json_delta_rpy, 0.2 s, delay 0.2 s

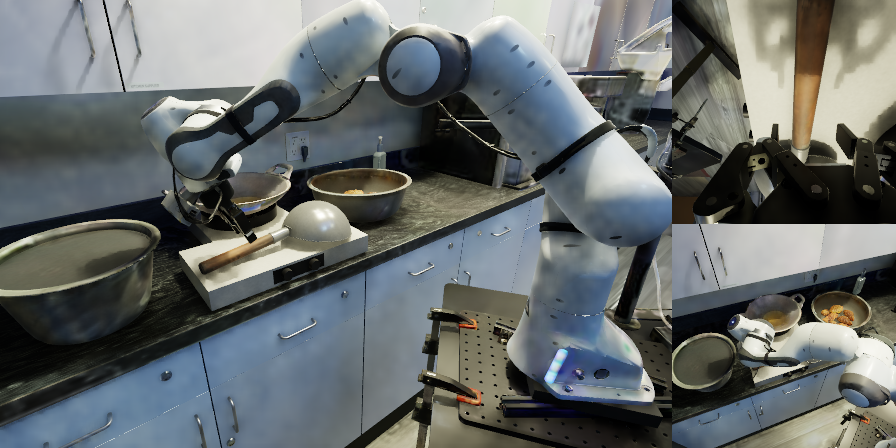R 673 -86 126, -25 -35 -90, 83 -56 -1, 67. Camera 226 611 505, 27 -87 -40, -96 -29 -1

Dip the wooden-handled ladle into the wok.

{"arm": {"position": {"x": -1.2, "y": -1.2, "z": -8.4}}}
